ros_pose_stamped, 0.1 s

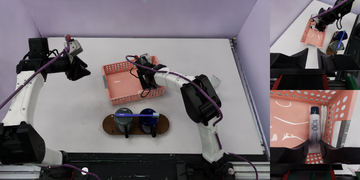R 430 -74 31, 57 -4 -82, 25 -94 22, 44. L 351 203 265, 43 -80 -41, -88 -47 0, 34. Camera -167 0 952, 52 1 -86, 0 -100 -1
right_pose: {position: {x: 0.4296, y: -0.0737, z: 0.0307}, orientation: {x: 0.941, y: 0.153, z: 0.294, w: 0.068}}
right_gripper: {position: 0.0441}
left_pose: {position: {x: 0.3513, y: 0.2035, z: 0.2646}, orientation: {x: 0.722, y: -0.432, z: 0.466, w: 0.276}}
left_gripper: {position: 0.0335}

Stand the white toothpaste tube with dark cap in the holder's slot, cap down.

right_pose: {position: {x: 0.4308, y: -0.0731, z: 0.0956}, orientation: {x: 0.939, y: 0.150, z: 0.303, w: 0.066}}
right_gripper: {position: 0.0000}
left_pose: {position: {x: 0.3511, y: 0.2033, z: 0.2646}, orientation: {x: 0.722, y: -0.432, z: 0.465, w: 0.276}}
left_gripper: {position: 0.0337}
